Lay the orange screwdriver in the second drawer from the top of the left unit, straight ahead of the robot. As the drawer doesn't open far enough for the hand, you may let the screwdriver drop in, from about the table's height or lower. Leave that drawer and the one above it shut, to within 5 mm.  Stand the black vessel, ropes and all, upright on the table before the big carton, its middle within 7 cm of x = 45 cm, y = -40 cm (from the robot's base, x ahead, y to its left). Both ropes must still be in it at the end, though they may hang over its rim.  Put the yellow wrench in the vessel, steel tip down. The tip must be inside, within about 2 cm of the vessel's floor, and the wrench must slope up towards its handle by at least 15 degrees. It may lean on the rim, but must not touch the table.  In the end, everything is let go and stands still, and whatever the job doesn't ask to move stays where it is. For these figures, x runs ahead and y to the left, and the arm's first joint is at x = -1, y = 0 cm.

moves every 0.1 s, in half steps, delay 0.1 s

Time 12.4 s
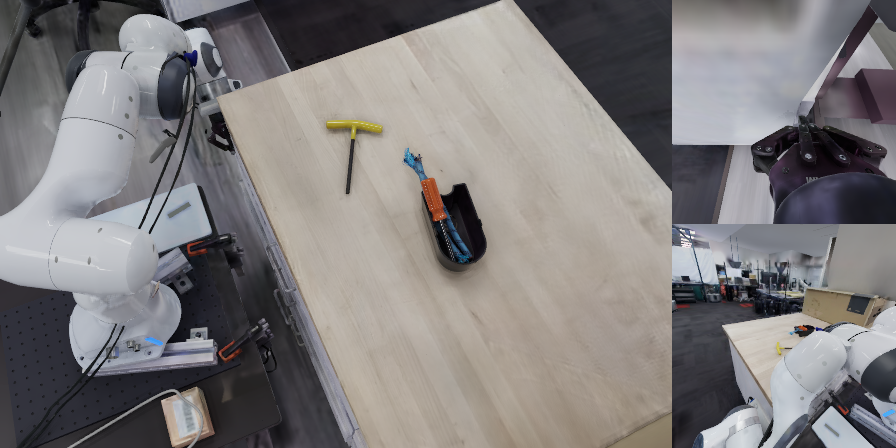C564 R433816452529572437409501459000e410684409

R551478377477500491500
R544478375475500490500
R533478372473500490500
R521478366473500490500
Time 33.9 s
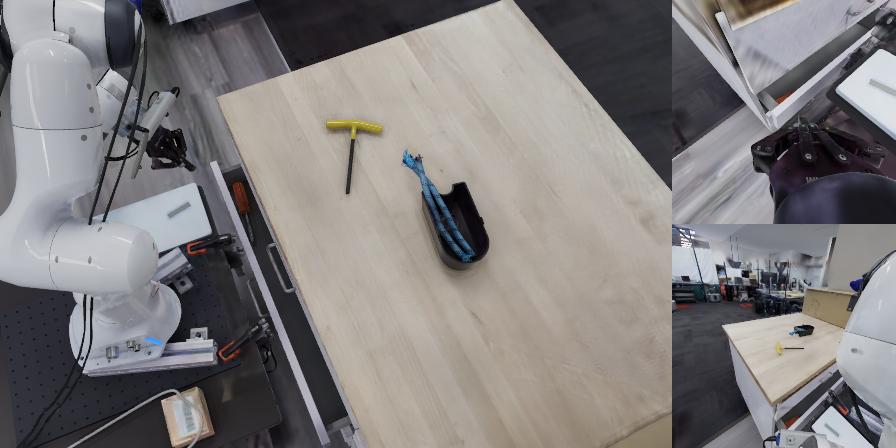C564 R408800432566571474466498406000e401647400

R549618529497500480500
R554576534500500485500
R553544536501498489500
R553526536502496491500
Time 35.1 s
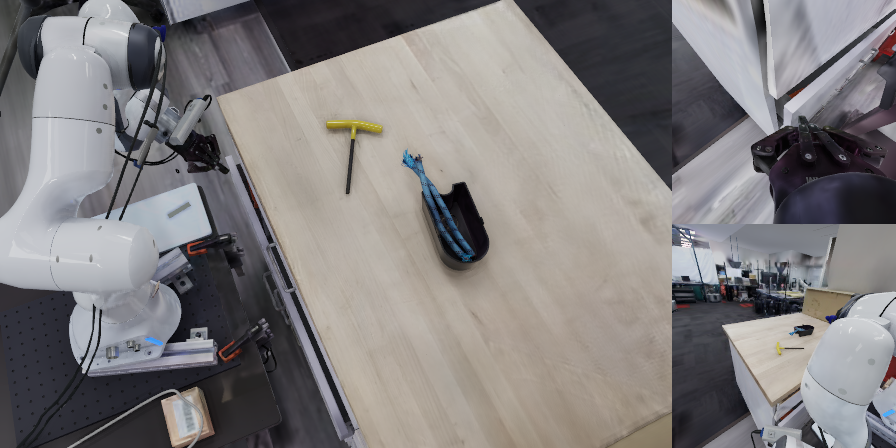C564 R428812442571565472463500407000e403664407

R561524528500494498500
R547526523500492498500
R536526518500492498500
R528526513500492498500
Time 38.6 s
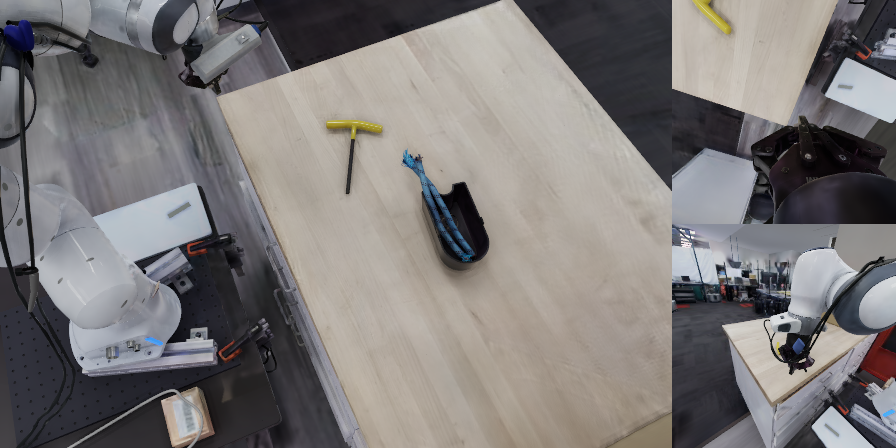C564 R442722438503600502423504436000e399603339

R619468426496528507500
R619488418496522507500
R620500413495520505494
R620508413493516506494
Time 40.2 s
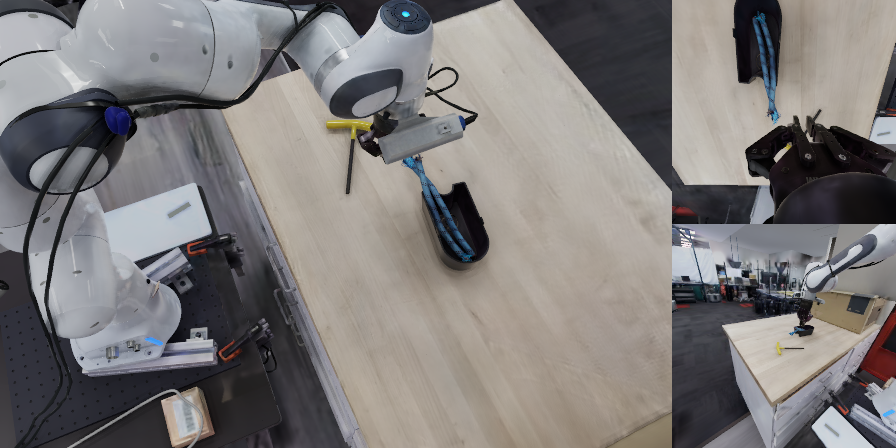C564 R532719390504600501405504469021e430608340

R633516447498512509500
R634516449499512511506
R636516451501512510500
R617516464501512510500
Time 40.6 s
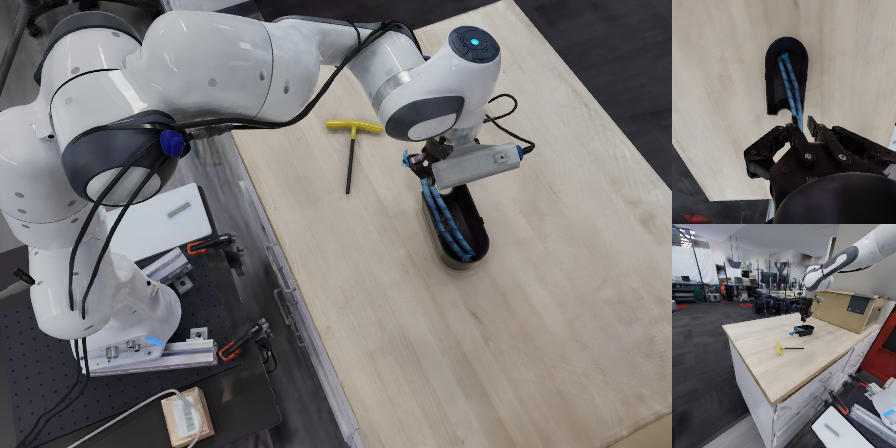C564 R554720377504600500403504476027e444615340

R595514476500510508500
R553512499502506508500
R521508517502502508500
R496504526502500508500
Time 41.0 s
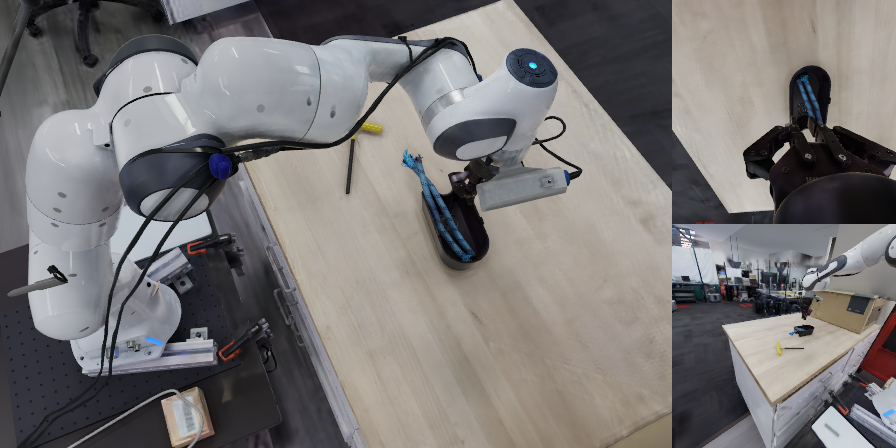C564 R568721371504600499402504480027e453622340

R486502526502500508500
R482502525502500508500
R479502524502500508500
R481504523502500508500
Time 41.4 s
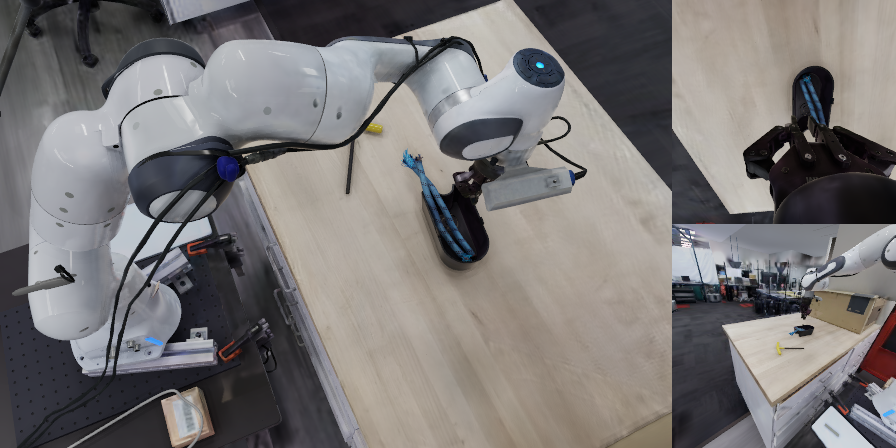C564 R567721372503600499402502480027e455623341

R487504520
R493502512
R498502507
hold
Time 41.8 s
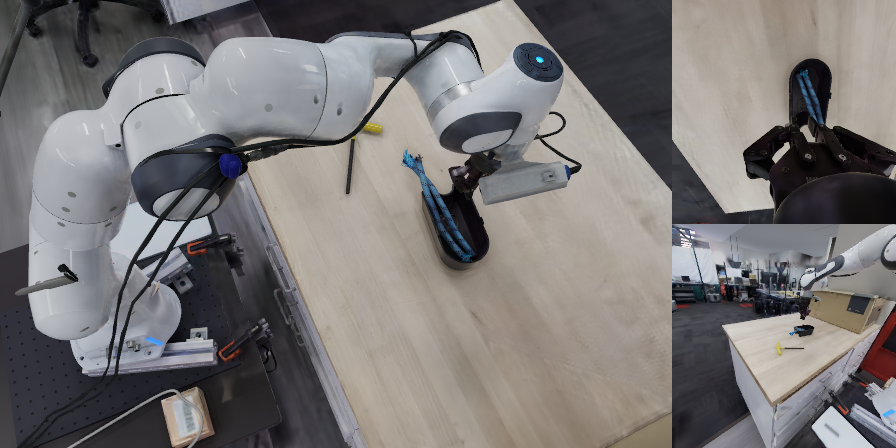C564 R566722375500600500402500479027e455623341

hold
hold
hold
hold
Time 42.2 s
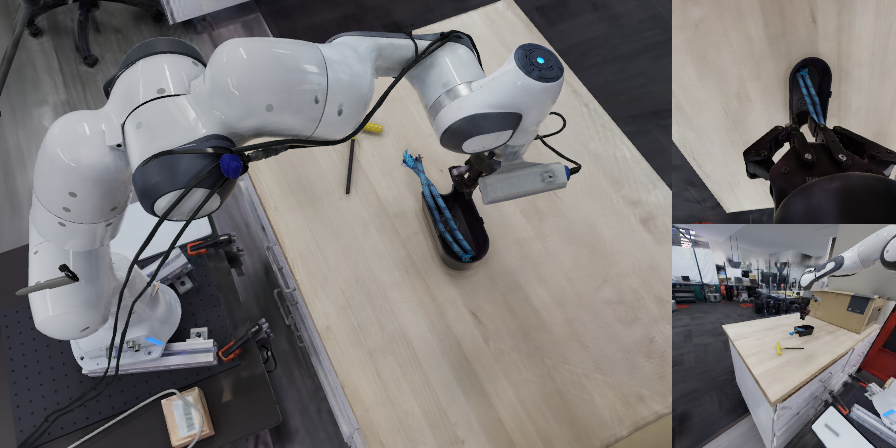C564 R566722375500600500402500480027e456624342

R515526496498496509500
R530552496495494520500
R538578496495492522500
R547594496495490522500
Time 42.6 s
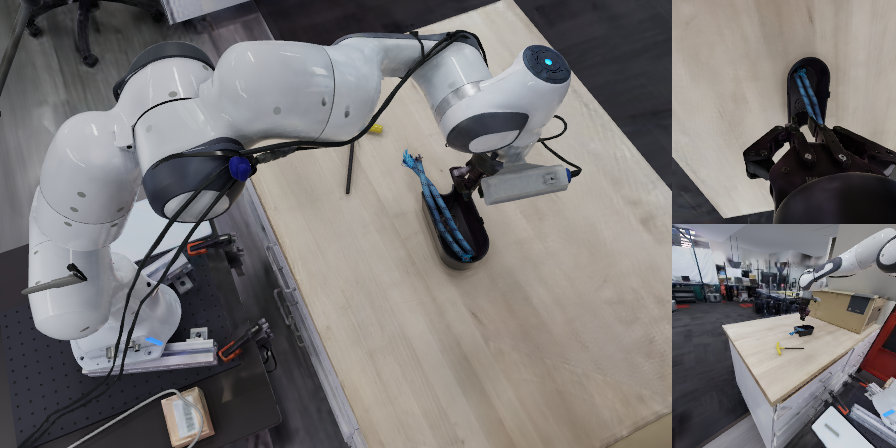C564 R566726375493600498402492480027e460629342

R538598496497490513500
R526590495500492506500
R515568494500492502500
R511546493500494498500
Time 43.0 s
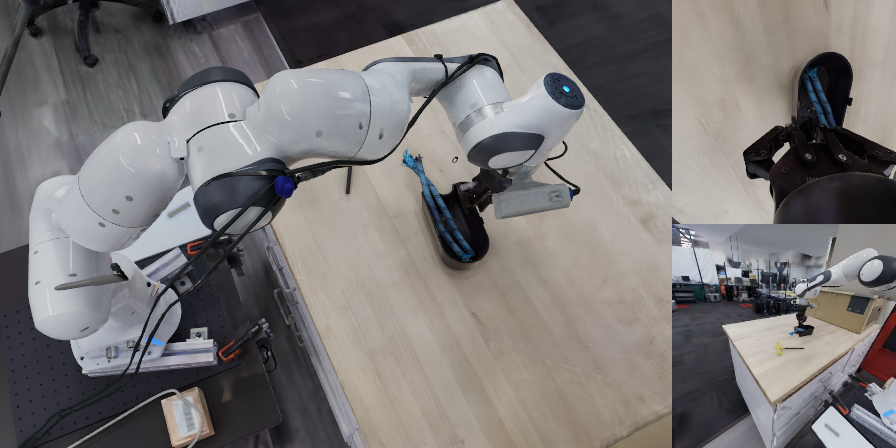C564 R568741374485599497403484479027e468639344

R513520495501494496500
R515506496500494494500
R515500496500494494500
R515500496500494494500
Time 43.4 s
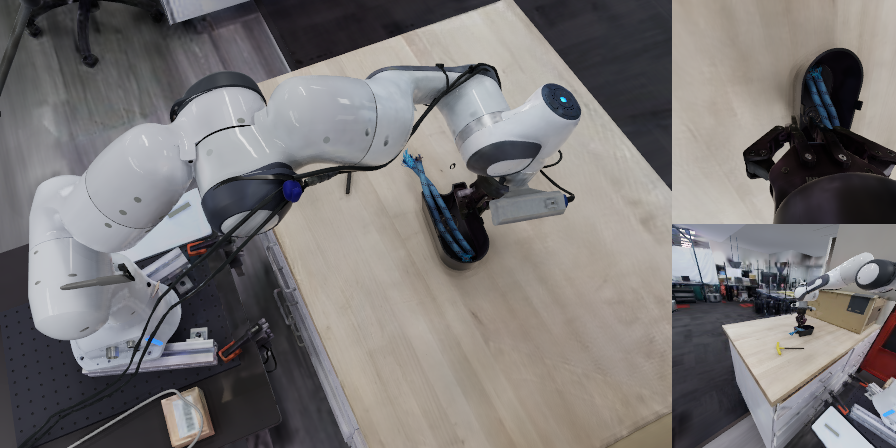C564 R568743374484599497404484479027e469641345

R515502496500494494500
R513502495501494496500
R511502495501494496500
R507502494
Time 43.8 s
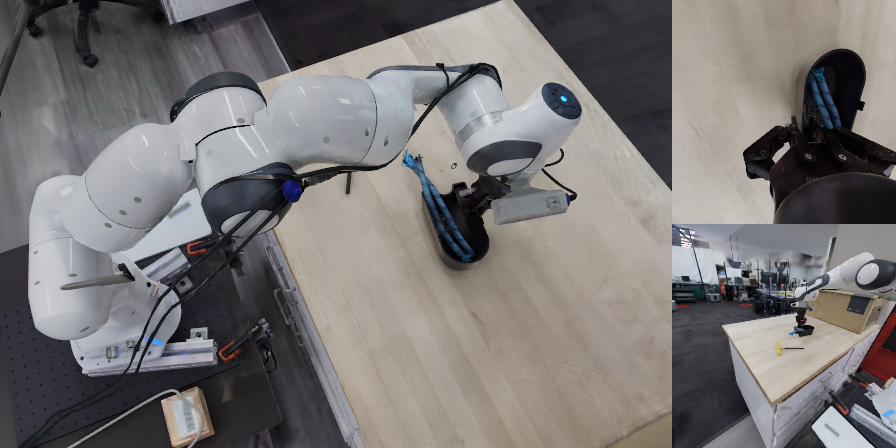C564 R569743374486599497404486477027e469641344

R505502495
R501502496
R498502499
hold
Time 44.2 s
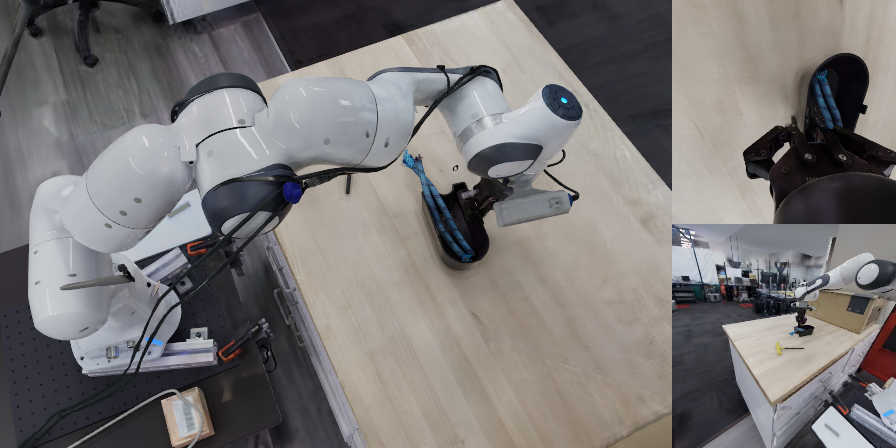C564 R570743374487599497404487476027e469641344

hold
hold
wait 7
R500498498500502500473
R500498498500502500473
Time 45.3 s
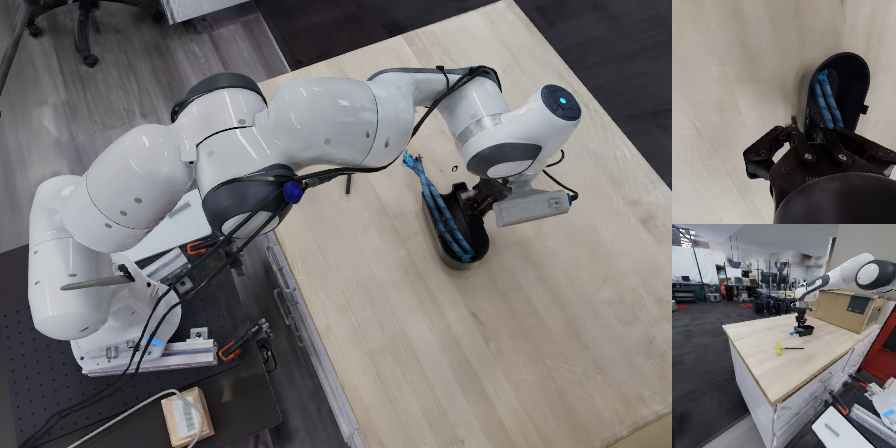C564 R570744374487599497404486476024e469641344

R498498499500502500476
R498498499500502500486
R500498498500502500495
hold
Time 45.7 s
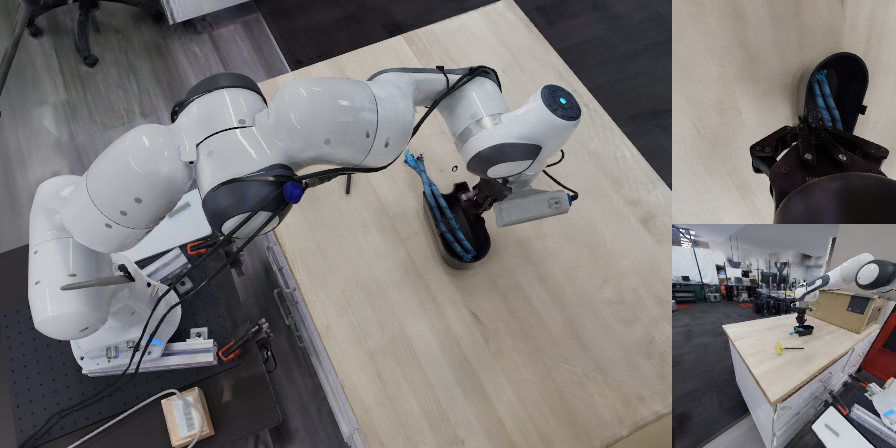C564 R570744374487599497404486476004e469641344

hold
hold
R498484499
R498472499
R497440497
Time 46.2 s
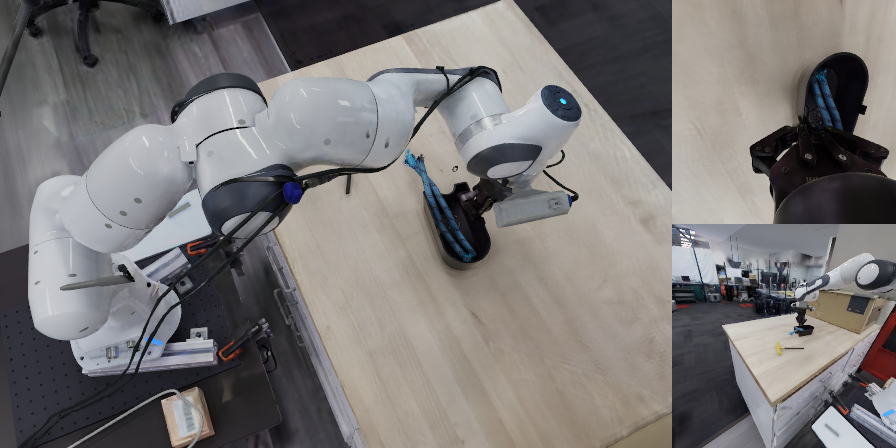C564 R570743374487599497404487476004e469640344

R495412495
R484414455499518502496
R474424414499534504496
R463454373499548504496
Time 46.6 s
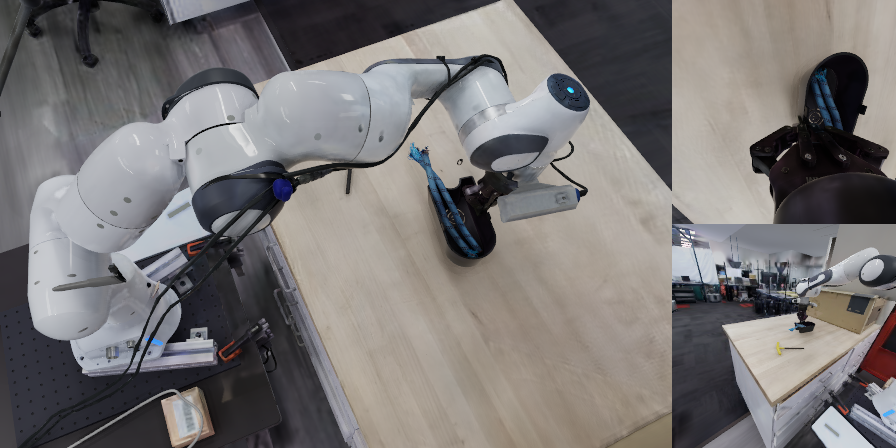C564 R571733369489599497402489483004e466636341

R455476350501556506496
R450490348503560505496
R454494353504560501496
R456494361504560501496
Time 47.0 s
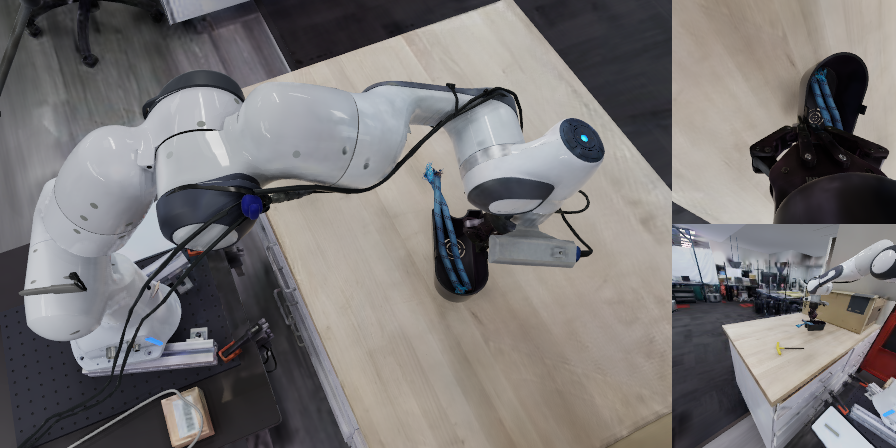C564 R566731344487599500402487512004e462629334

R457492366504560499496
R460490368504562499496
R462488367504562499496
R466488366503562497496
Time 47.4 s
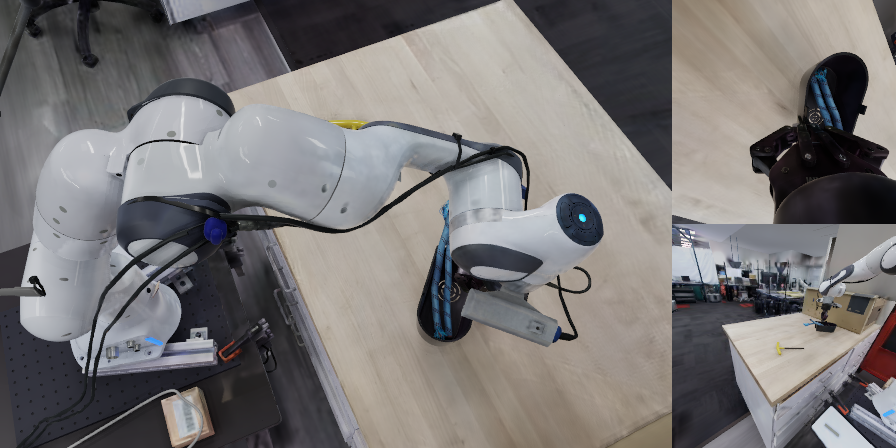C564 R561732321487599504410486542004e457624327

R468488366503560497496
R470488367503560497496
R472488367503560497496
R476488368503560497496
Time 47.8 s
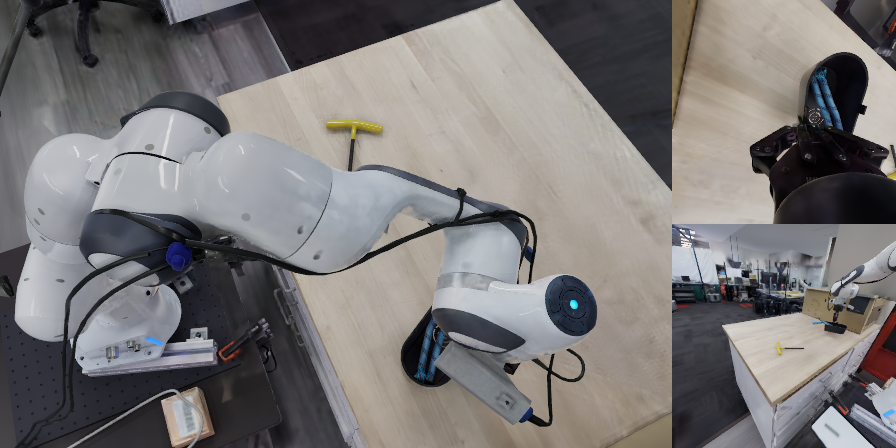C564 R555732297489599507428487568004e454622320

R478490367503560497496
R486508390503552497496
R492524411503544497496
R502546452503528497496
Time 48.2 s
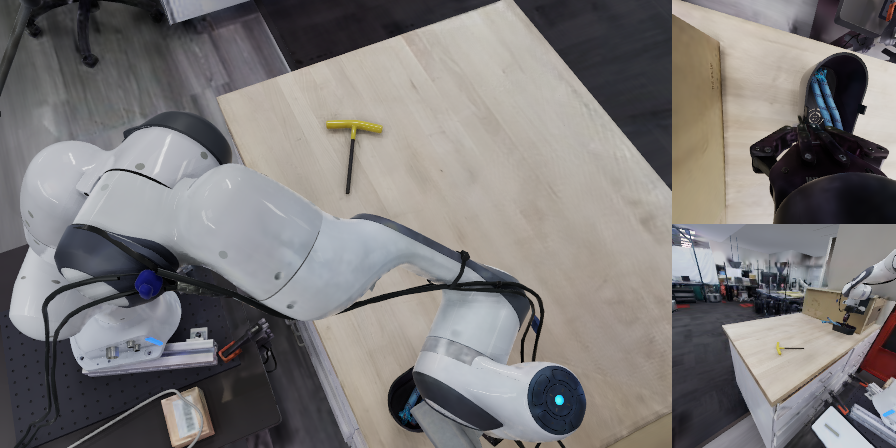C564 R550733276492599511450487585004e453622315

R514562482501514498496
R521556503502506500496
R523544509
R525530510
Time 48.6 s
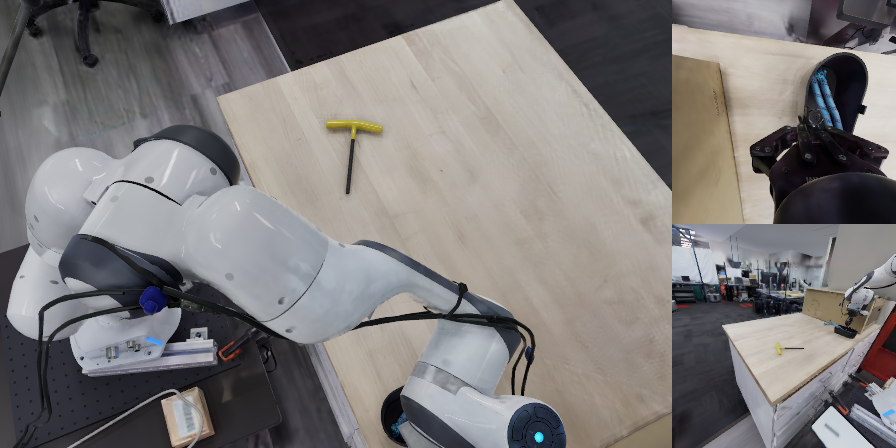C564 R548741273493599511455487588004e455624313

R525522508
R525512508
R525506508
R525504508
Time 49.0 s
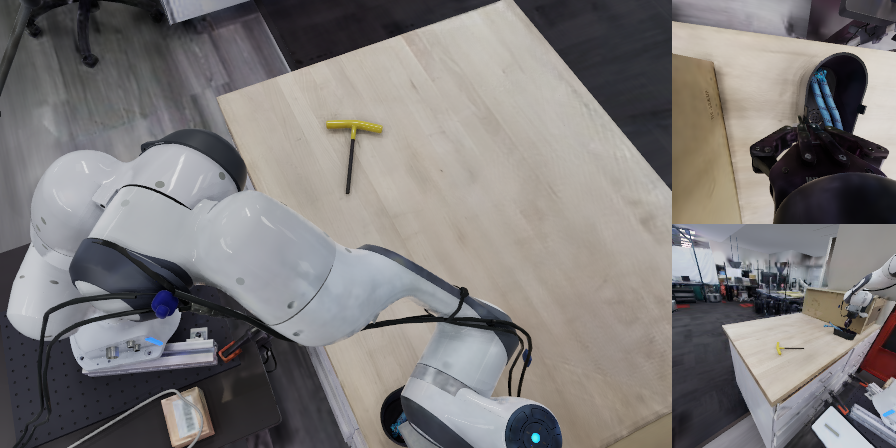C564 R548743273493599511455487588004e456625313

R523504509
R523504509
R522504507
R522504505
R517504504
R513504501
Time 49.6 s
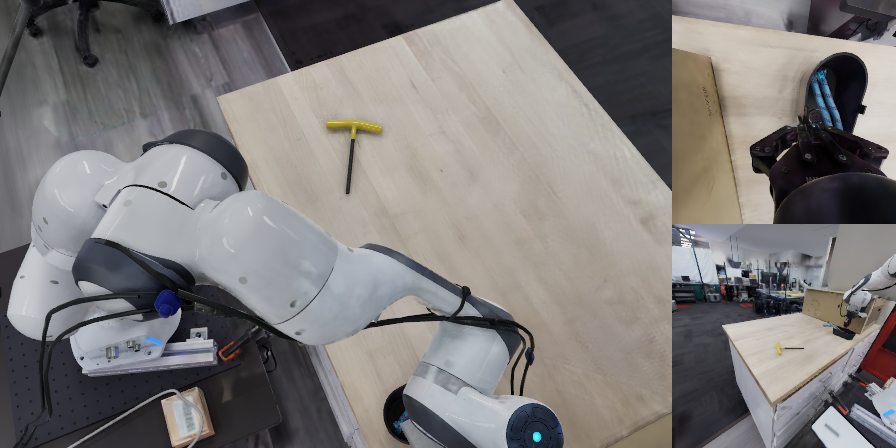C564 R550743275494599512455486588004e457625313

R506504499
R501504496
R497504497
R495504497
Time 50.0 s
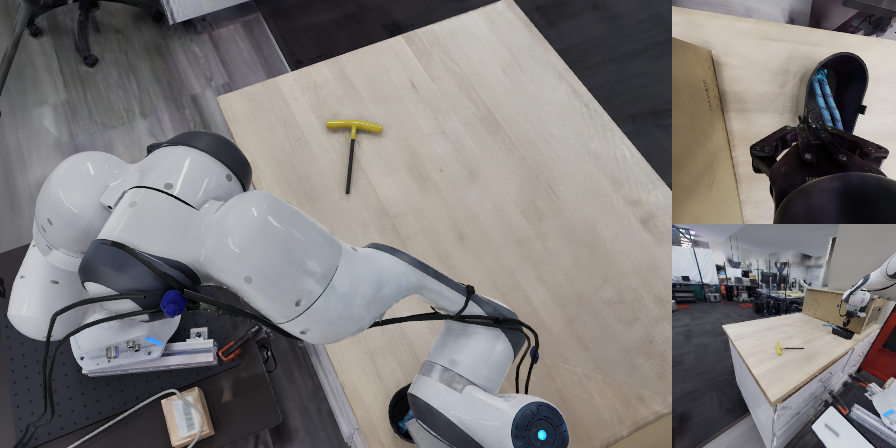C564 R552743275495599512455487588004e458626313

R493504498
R493504498
R493504498500500502524
R493502498500500502524
R493502498500500502522
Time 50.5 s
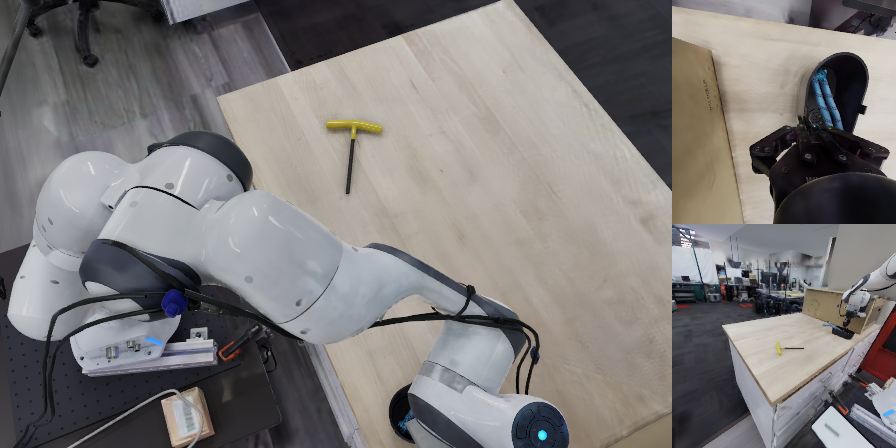C564 R551744274494599512456487589015e458626313

R498496500500498500513
R500490502
R503486503
R502470500
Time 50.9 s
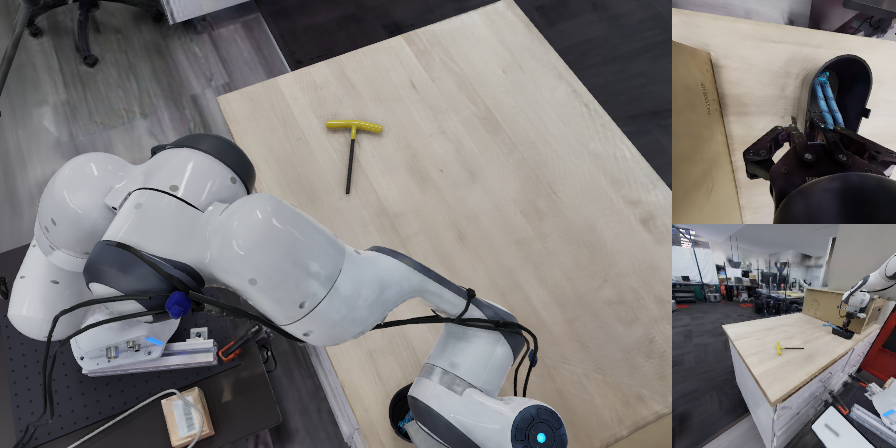C564 R551745274494599512455487588028e458627313

R500454498
R500420492
R499392490
R490376511498510499500
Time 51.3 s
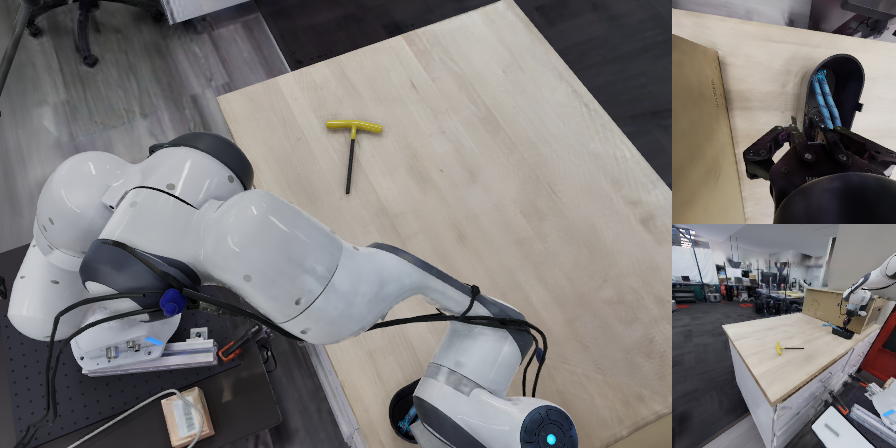C564 R553737273494599513455486588028e456625314

R483374531494518500500
R465410579490536502500
R452448620488550503500
R436484646486560503500
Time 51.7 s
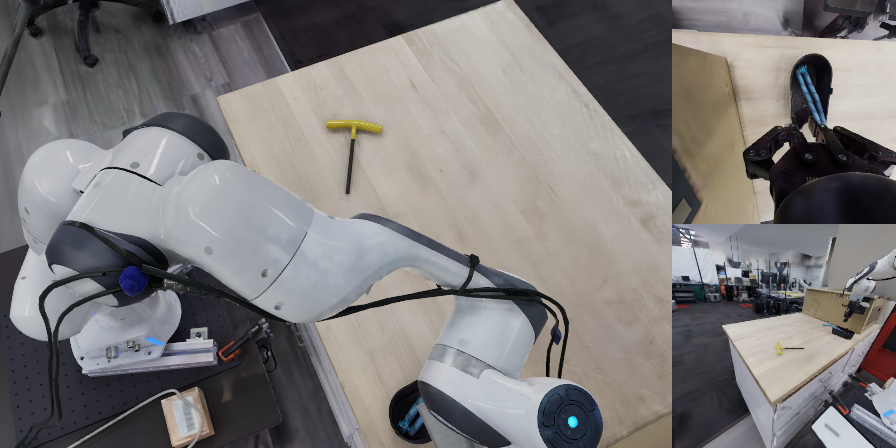C564 R553721281496599512467487594028e450619317

R430500654484564502500
R426506653483566498500
R425504649483566496500
R426502645484566496500
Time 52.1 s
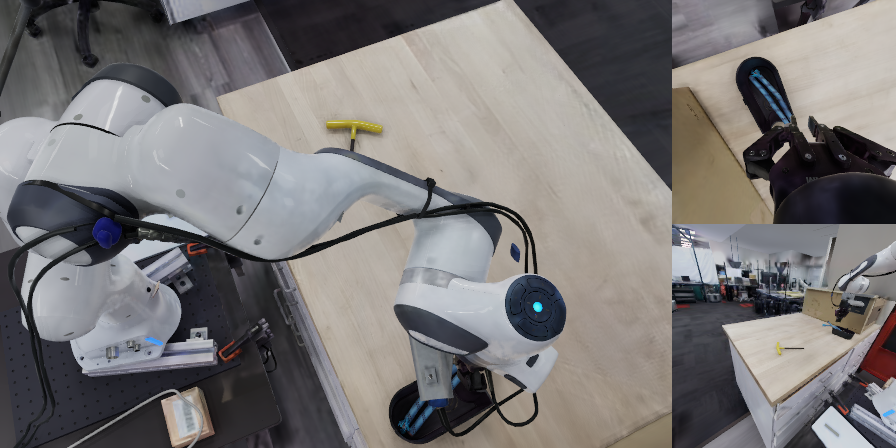C564 R547722306496600507498493600028e440612325

R428502645486566495500
R430506646488566495500
R434510645488566495500
R436516645490566494500
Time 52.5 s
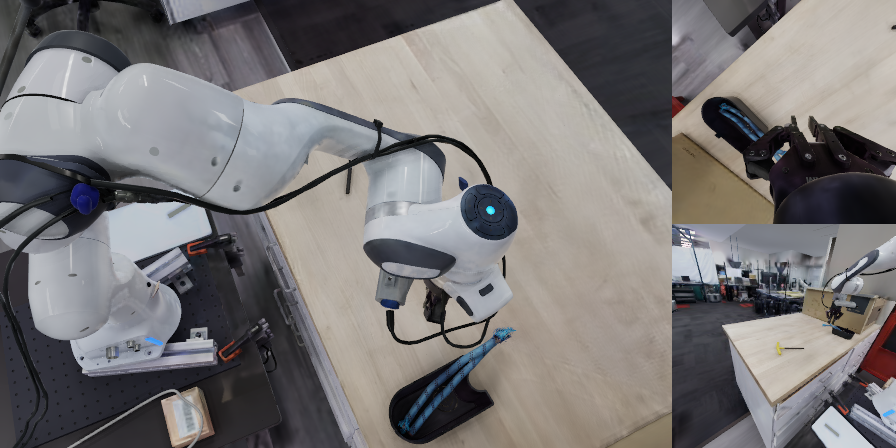C564 R539723329496600502531499595028e432608330

R440522644492564494500
R442524643494564493500
R443526641494564493500
R443526641494564493500
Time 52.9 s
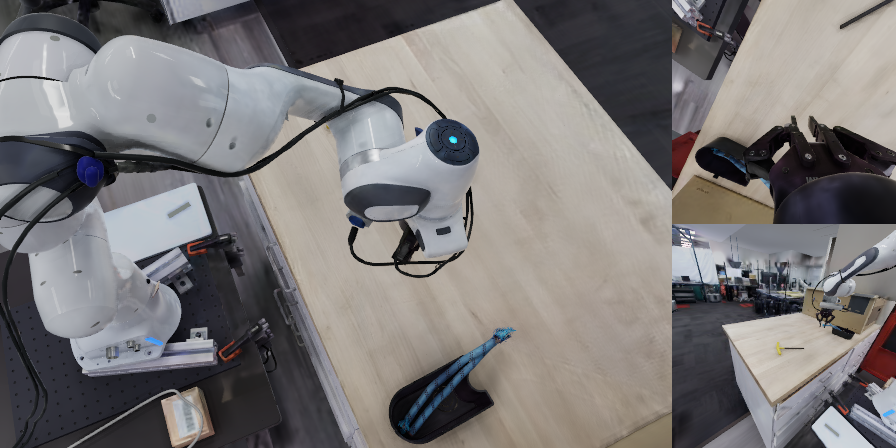C564 R532726353496600501560502580028e428607334

R445528640496564493500
R447528640496564493500
R449530639496564493500
R453532640497564495500
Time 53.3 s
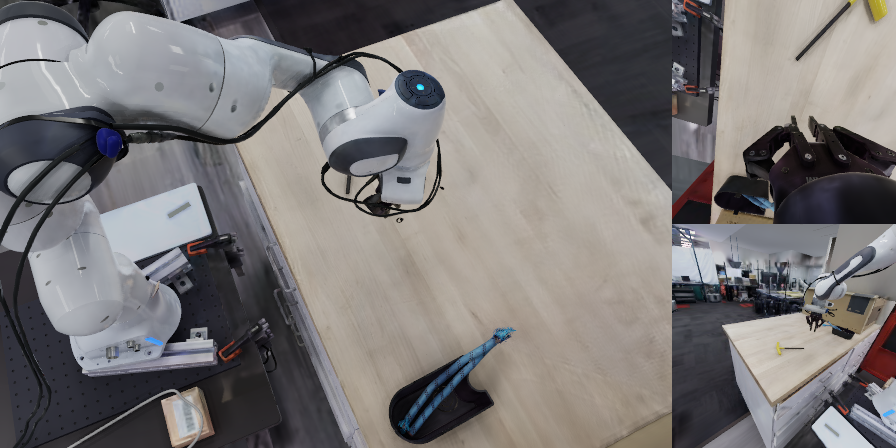C564 R524730376497600501582502557028e427607339

R456536641497564495500
R460540642497564495500
R465540645497564495500
R468538649497564495500
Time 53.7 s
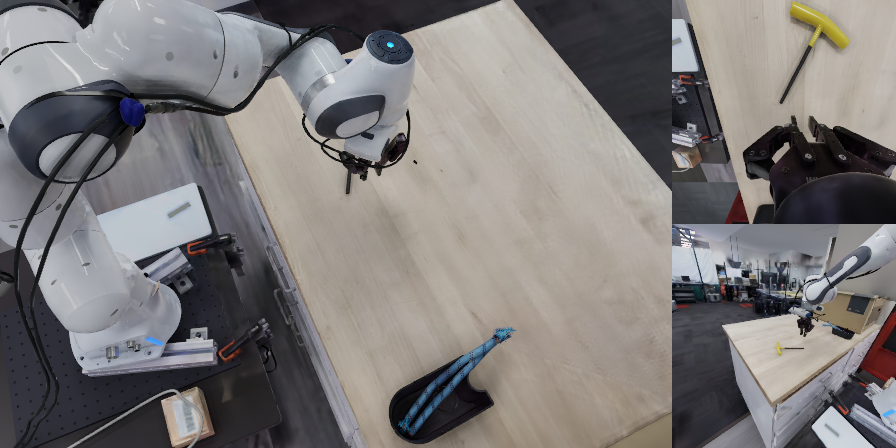C564 R516734398497600501596503528028e428609345

R470538650497564495500
R478534630497556495500
R485530609497546495500
R499522566499530496500
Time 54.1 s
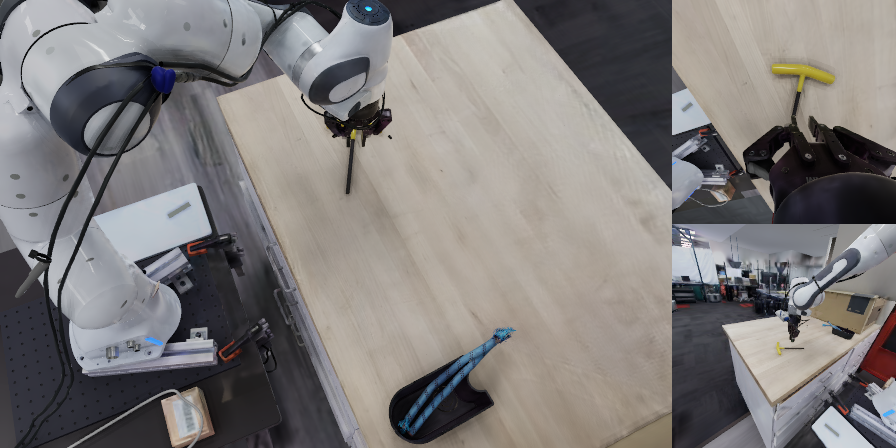C564 R510738418497600500600503500028e431612353

R507514533499518496500
R511508512499510496500
R509502504499506496500
R507502502
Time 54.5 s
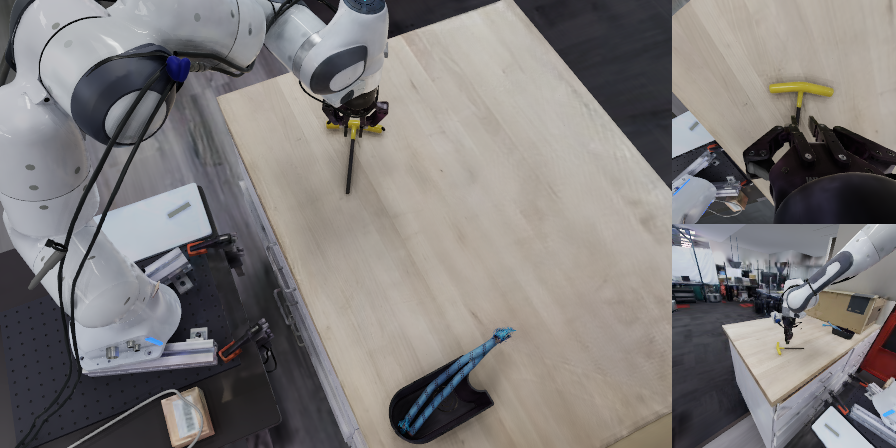C564 R510740422497600500600503493028e432613356

R504502501
R502502500
R502502501
hold
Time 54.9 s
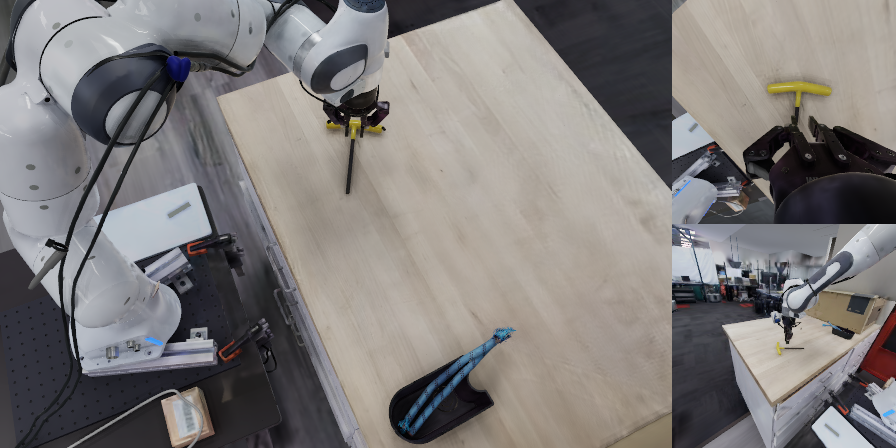C564 R510740422499600499600501492028e432614356

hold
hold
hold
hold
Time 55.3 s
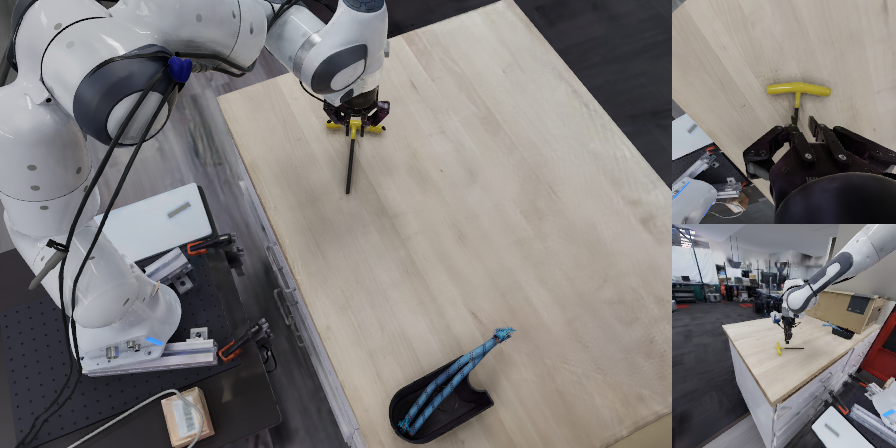C564 R511740423499600500600501492028e433614356

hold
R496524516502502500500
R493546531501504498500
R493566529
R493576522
